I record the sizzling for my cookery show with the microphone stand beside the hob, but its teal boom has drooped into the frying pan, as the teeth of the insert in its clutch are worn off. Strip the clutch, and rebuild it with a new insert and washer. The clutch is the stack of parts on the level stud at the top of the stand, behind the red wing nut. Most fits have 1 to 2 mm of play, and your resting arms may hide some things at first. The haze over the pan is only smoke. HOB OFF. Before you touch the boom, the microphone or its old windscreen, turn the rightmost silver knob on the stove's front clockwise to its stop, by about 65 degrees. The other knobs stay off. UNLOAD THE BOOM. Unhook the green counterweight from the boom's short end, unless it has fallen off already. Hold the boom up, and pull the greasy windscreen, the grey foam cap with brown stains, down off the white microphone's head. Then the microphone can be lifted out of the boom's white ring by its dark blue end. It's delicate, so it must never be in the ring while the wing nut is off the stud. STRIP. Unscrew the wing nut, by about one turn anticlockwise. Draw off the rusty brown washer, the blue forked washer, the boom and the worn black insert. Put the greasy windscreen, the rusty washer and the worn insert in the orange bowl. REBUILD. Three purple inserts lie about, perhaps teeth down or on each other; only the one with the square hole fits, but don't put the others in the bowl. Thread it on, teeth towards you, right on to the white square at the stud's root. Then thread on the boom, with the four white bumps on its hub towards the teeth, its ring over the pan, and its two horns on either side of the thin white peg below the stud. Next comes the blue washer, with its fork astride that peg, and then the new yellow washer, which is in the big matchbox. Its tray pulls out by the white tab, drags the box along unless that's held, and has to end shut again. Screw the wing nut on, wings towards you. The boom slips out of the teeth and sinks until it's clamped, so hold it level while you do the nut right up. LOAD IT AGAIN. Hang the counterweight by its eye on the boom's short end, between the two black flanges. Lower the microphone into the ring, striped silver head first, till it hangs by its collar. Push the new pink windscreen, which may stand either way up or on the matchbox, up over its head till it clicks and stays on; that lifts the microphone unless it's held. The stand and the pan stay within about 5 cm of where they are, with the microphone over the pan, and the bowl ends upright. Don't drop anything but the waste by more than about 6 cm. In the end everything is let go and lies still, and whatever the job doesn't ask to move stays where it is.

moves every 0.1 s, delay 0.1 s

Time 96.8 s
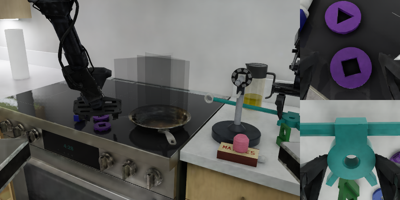C519 R610590451499600500586501449058 L455591466495562578600500507077

R498511509
R499511509
R500505509
R501497509
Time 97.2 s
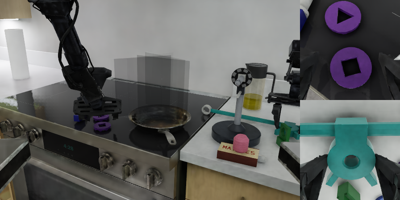C519 R609596451499600498586499449058 L455591466495562578600500507077

R500495508
R500495507
R500495507
R500496506
R499496506
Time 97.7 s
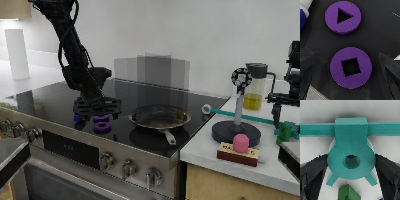C519 R609596452500600498586499449058 L455591466495562578600500507077

R499495505
R499497502
R500498501
R500497502
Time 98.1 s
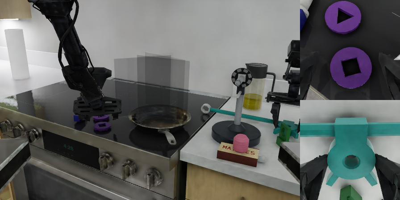C519 R609595453500600499586499450058 L455591466495562578600500507077

R500498502
R501498501
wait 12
R501502500
R501504500
R500506500
R500508500
R499509498
R500509496
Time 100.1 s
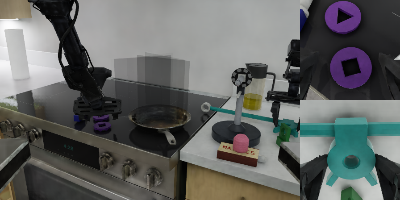C519 R609595454500600500586500450058 L455591466495562578600500507077

R499507497
R499507496
R499507497499500501521
R499507497499500501521
